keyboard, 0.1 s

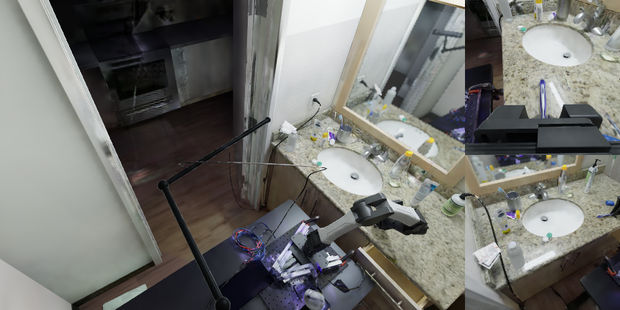R 739 1169 661, -17 60 78, 98 0 21, 17. Camera 1185, 0 72 70, 100 0 0

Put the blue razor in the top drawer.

> r1 x17
